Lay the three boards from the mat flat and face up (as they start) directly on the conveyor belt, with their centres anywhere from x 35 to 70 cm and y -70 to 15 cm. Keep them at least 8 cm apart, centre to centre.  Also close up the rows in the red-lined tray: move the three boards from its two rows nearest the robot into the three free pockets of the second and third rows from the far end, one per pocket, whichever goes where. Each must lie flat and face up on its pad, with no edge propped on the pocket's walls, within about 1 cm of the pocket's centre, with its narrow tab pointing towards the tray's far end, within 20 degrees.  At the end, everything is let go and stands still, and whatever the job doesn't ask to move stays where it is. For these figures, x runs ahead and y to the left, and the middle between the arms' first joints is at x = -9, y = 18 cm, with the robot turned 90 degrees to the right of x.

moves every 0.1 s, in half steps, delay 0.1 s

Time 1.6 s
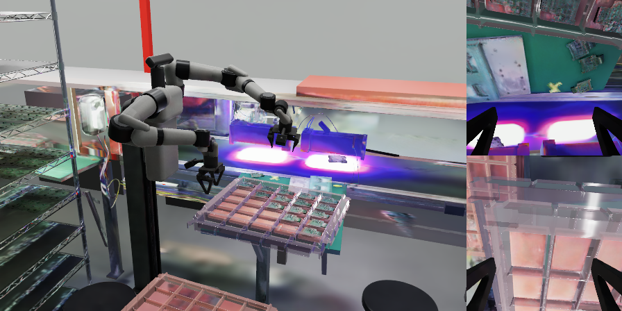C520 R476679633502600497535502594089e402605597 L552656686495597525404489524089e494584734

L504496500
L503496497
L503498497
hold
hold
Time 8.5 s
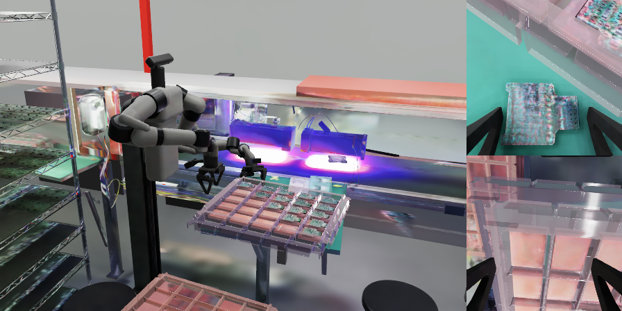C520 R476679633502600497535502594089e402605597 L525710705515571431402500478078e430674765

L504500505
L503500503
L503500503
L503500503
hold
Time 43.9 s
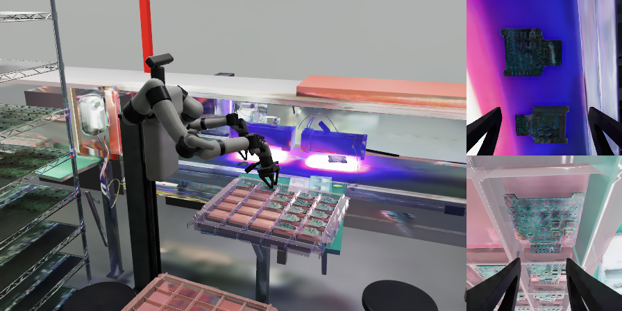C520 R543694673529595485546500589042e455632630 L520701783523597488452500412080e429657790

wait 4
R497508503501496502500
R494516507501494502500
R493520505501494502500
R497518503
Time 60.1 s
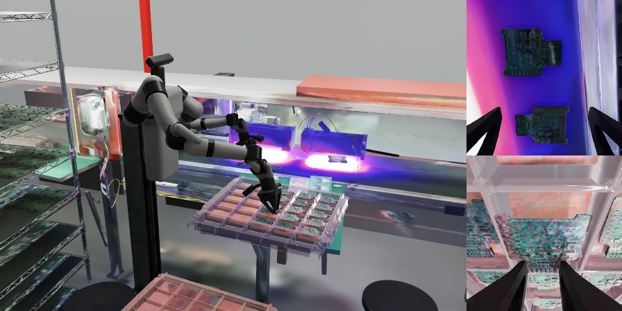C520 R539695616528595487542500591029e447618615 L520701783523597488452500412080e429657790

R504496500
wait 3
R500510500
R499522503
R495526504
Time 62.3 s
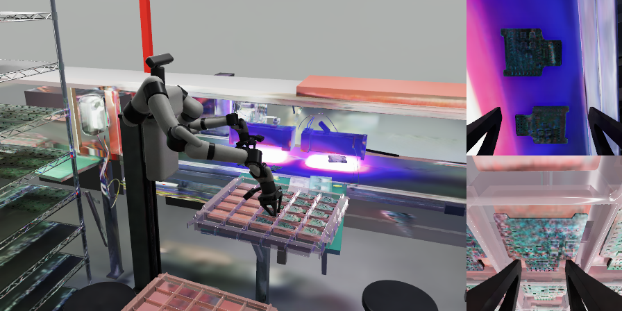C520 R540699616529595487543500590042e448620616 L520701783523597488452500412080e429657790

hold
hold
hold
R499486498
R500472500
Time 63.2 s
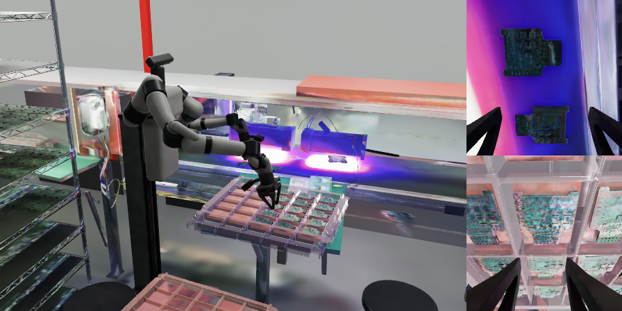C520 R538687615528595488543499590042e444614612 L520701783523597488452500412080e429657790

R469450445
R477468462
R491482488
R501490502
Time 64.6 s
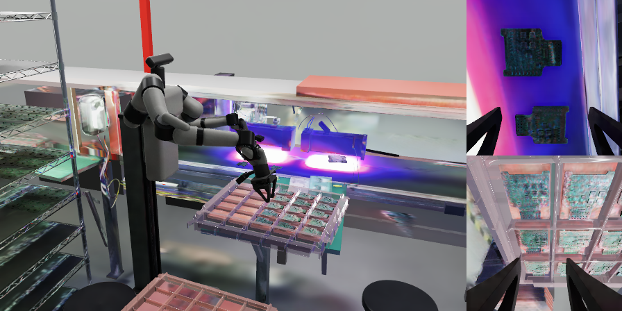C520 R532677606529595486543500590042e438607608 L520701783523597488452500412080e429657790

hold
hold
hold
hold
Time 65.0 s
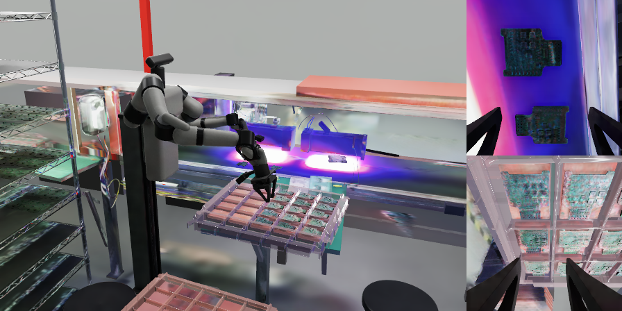C520 R532677606529595486543500590042e438607608 L520701783523597488452500412080e429657790

hold
hold
hold
hold
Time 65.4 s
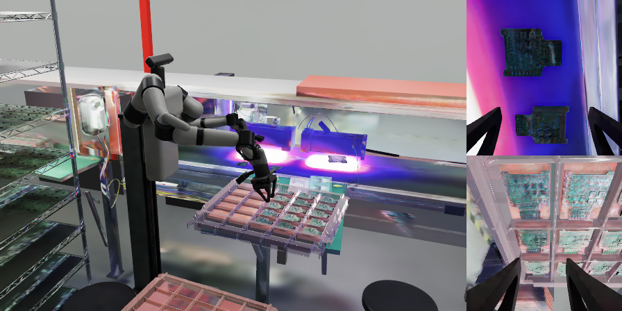C520 R532677606529595486543500590042e438607608 L520701783523597488452500412080e429657790

hold
hold
hold
hold
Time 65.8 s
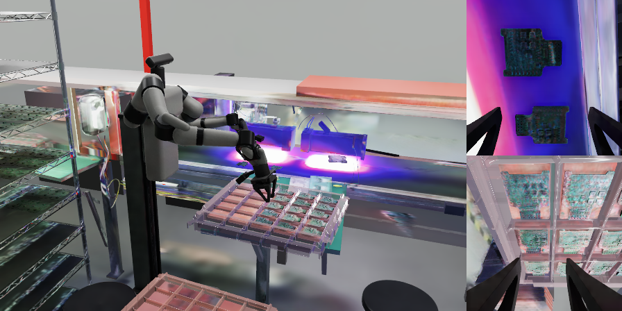C520 R532677606529595486543500590042e438607608 L520701783523597488452500412080e429657790

done
